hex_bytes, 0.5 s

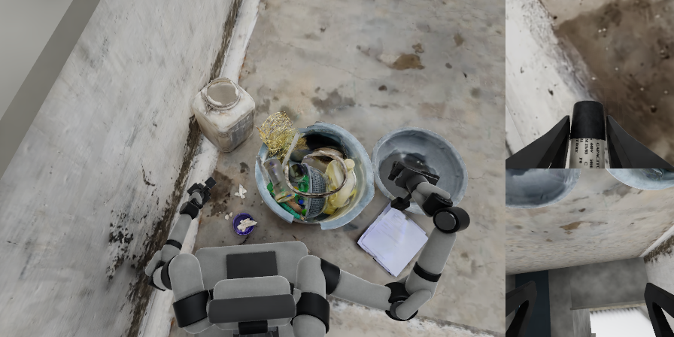R 511 881 337, 18 64 75, -93 -13 34, 89. L -246 1358 411, 18 83 53, 69 28 -67, 30. Camera 1404, -1 93 36, 100 1 0

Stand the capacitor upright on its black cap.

80080080080080080000F86184D7E174359CB87B93
